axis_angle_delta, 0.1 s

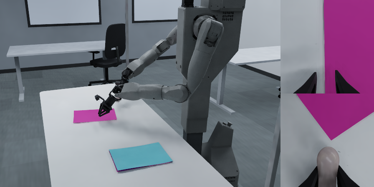R 552 -208 64, 35 59 -73, 86 -51 0, 26. L 695 66 54, 63 5 -77, 8 -100 0, 27. Base. Camera 622 1898 869, -11 -93 -34, -99 11 0

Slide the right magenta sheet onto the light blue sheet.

right position: 0.0 0.0 0.0; gripper: 1.6
left gripper: 2.8
base: 0.0 0.0 0.0
